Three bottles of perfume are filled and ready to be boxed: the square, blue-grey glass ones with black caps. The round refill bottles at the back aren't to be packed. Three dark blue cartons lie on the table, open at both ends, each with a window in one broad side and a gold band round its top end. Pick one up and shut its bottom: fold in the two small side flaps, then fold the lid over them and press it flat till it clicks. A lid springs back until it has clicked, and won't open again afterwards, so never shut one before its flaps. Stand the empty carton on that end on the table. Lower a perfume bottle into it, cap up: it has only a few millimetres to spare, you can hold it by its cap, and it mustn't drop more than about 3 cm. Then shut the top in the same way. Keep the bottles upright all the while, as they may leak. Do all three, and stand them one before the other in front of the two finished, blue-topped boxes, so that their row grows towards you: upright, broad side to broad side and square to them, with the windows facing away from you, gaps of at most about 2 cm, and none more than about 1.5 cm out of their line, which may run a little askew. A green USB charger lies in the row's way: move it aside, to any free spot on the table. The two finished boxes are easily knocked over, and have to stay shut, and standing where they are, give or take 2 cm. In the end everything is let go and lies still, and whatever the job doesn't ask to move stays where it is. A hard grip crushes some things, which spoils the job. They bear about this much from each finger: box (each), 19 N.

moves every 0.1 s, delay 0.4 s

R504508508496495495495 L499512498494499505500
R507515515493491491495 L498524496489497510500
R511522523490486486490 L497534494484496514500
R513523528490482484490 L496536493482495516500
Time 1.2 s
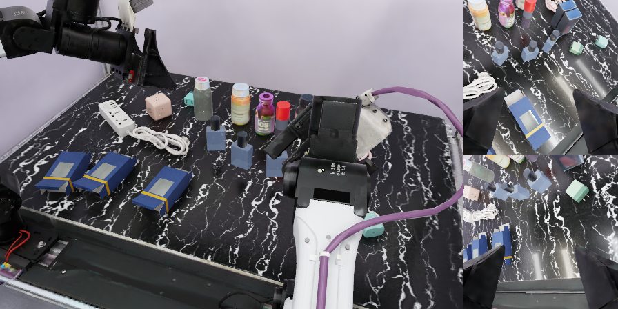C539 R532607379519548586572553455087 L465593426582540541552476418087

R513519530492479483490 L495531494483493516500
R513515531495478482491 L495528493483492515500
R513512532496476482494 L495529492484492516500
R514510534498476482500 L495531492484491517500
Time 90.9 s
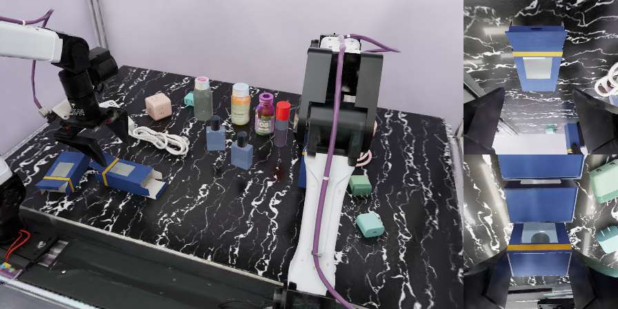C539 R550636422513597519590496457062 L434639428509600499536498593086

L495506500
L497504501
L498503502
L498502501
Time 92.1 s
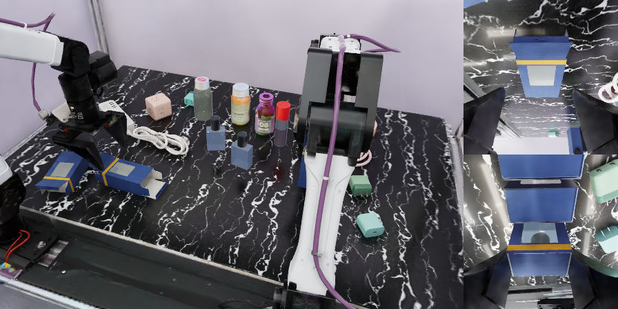C539 R550636422513597519590496457062 L432641427507600498537499593086

R503503504 L504528509503499498500
R503503504 L504527509503499498500
R504504506 L504526507502499498500
R505505509501501500500 L504522508503499498500
R504507509 L502521504501499499500
R503509509 L500520500
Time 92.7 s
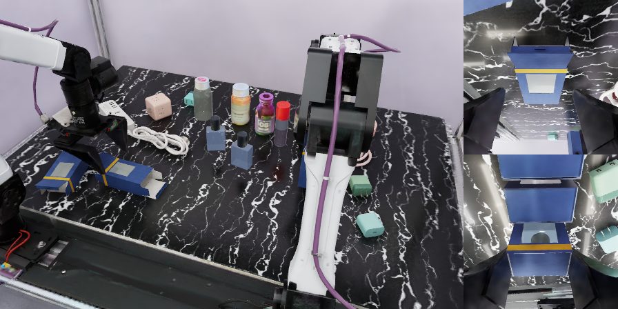C539 R551636422513597519590496457062 L432648427507600496536501593086

R502511508 L501511502500499499495
R501514506 L502504503501499499495
R500516504 L502500504501499499490
R500518501497500501500 L502499502501499499490
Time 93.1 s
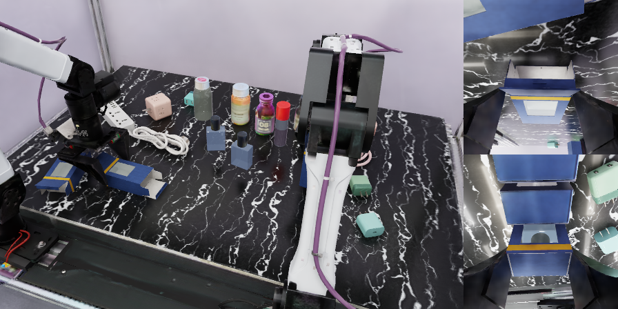C539 R551636423513597520590496456062 L432655427506600496536501593086

R500516501497500501500 L502499502501499499490
R500514502 L502499501501499499490
R500513502 L502499501501499499490
R500513501 L501499501500500499490
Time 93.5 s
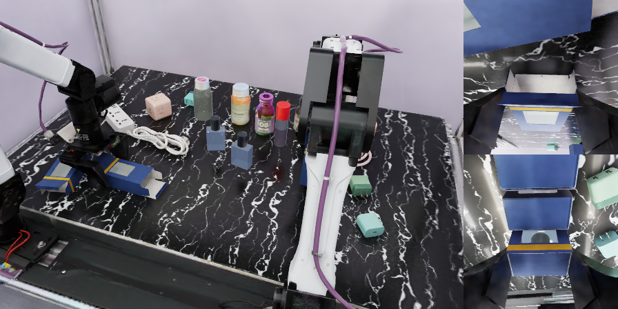C539 R552637424514597521590497456062 L432656428507600496536501593075

R500513501497500501500 L501499500500500499490
R500513501497500501500 L501500499500500500492
R500512500 L501485499500500499495
R500507501 L502470498499501499495
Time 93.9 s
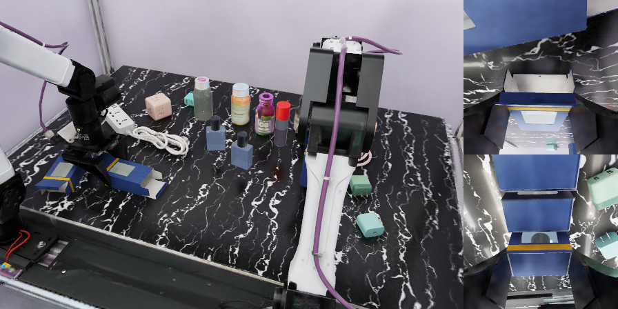C539 R552637424514597521590497456062 L432656428507600497536500593063

L502464498499501498505
R500501501500500500526 L515461496502508495500
R500501501500500500526 L526467489503515492500
R500501501500500500520 L535471482503521491500
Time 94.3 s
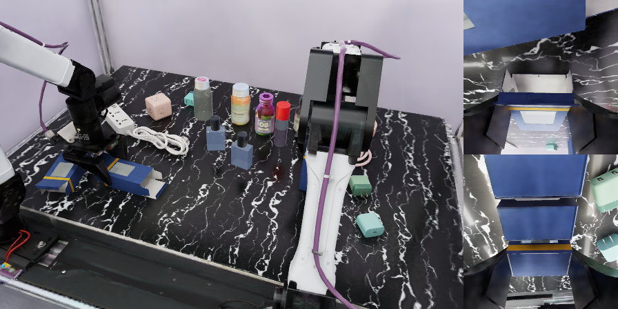C539 R552640424513597519590496456062 L432655428507600497536501593062

L541471480504524489500
L543468482506525488500
L543466484506525487500
R498485494497500501500 L542467484507525487500
